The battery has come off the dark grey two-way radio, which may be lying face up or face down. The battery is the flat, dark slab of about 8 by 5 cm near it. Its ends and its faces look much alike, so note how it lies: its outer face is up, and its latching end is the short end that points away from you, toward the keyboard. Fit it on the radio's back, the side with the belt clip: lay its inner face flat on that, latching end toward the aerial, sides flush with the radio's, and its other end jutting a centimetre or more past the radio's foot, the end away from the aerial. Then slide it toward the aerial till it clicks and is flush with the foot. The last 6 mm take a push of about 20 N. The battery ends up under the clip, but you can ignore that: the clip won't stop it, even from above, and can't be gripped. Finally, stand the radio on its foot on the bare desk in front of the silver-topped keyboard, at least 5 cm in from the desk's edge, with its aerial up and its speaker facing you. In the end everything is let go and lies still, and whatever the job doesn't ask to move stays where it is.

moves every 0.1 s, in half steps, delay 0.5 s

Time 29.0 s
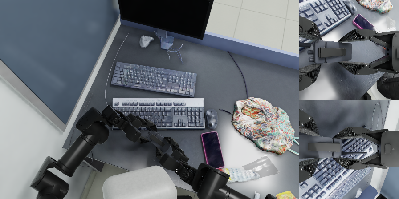C566 R506794327455557569559461571050e604739237 L498795334564576488440539430052e406748273

R500498500500500500490 L499500498
R502500499 L499500498
R502500499 L498500501
R504502499 L497500503500498500490
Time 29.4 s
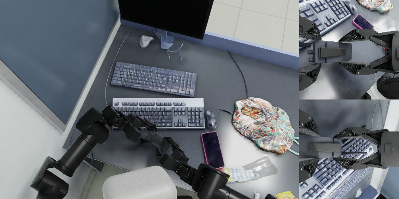C566 R506794327455557569559461571050e604738237 L498795334564576488440539430052e406748273

R506504500499500498490 L495500503
R506506500 L493502506
R506506500 L493500506
R506506500 L493500506
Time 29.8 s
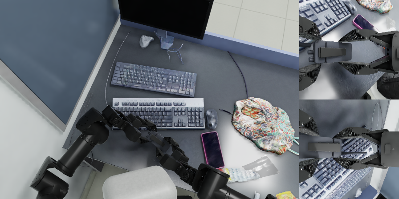C566 R506794327455557569559461571050e604738237 L498795334564576488440539430052e406748273

R506506500 L493500506
R506506500 L493500506
R506506500 L493500506
R506506500 L493500506
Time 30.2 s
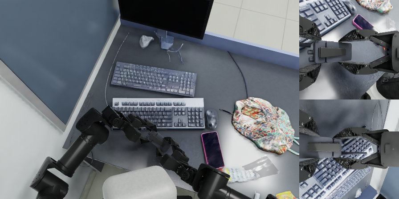C566 R506794326455557569558461571050e604738237 L498795334565575488441539430052e406748272

R506504500 L493500506
R506504500 L495500505
R506506498 L495500505
R506506498 L493500506501498502537
R506506500 L493500506501498502537
R502502499 L494494502508500498533
R494492500 L500488494514504492516
R494490502493500506490 L505490488521506486500
R497492503486498510490 L509494487527506483500
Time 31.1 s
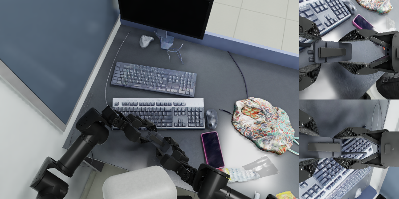C566 R506794326455557569558460571050e604738237 L498795335565575488441539430054e406748272

R503488510481496513490 L512498484528508480500
R509490512477496514490 L512498484530508480500
R513488517475496517490 L511498487530508482500
R513486517476496519490 L511498485528510482500
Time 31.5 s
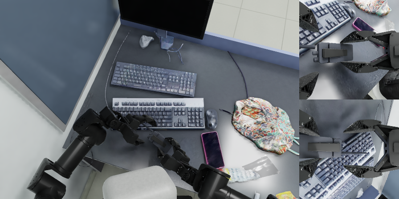C566 R507795326455559567559463572050e605737238 L498792335568573495442550435088e403748269

R515486517474496519490 L509496487528510480500
R514486515472496520490 L508500490528508482500
R517484516472496520490 L506500492527508483500
R517486516472494520490 L508496492526510481500
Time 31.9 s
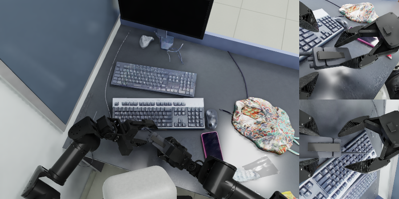C566 R507794325445564553559484579050e606735240 L501791333578562506448571453088e399750264

R518486514474494521490 L505496497527510483500
R518486514475496523490 L505494497527510483500
R517486510473494524490 L505492497528512482500
R516484512473494524490 L505490497528512482500
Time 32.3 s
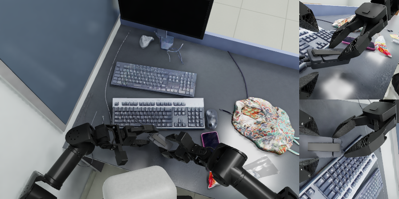C566 R508792326435565539556507582050e607733242 L503789332586550512455585472088e397750261

R513484511473494524490 L504486501528512482500
R514484507473492524490 L506486500528512482500
R514484505474492525490 L506486500528512482500
R516482506474494525490 L506486500528512482500
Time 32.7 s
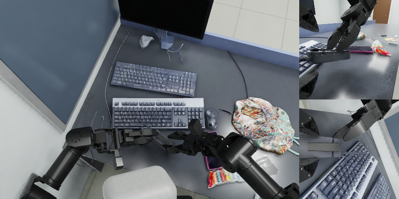C566 R511789327422559520547535581050e607732247 L504787331594533514467594497088e397750261

R516484504474494527490 L507484502529514484500
R516482504474492527490 L506484500529514484500
R517482502474492527490 L507482502528514482500
R517480504476494527490 L506486500528514482500
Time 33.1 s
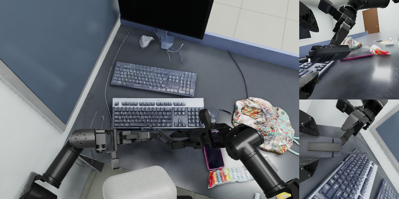C566 R514787328413549506536555575050e605733253 L504784331598519511479596518088e397749262

R516486504481494522490 L513488501524512488500
R511488503486496516490 L516492500516510492500
R505492503492498510490 L518494499509506494500
L518500499
